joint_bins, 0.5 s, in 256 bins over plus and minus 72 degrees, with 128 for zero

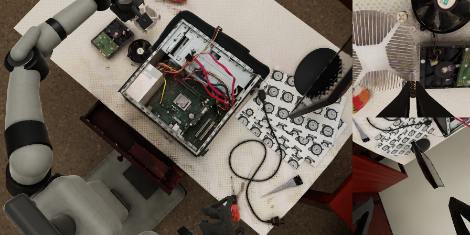R joints 49 68 126 -142 25 -41 -84, 279 -255 381, 77 3 -64, 30 87 40, 89. L joints -52 53 -43 -64 -16 -5 -79, 509 425 105, -1 -1 -100, -100 0 1, 7. Camera 263 -69 1128, 11 11 -99, 72 -69 0

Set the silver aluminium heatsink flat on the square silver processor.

128 128 128 128 128 128 128 252 109 160 102 73 153 162 130 0
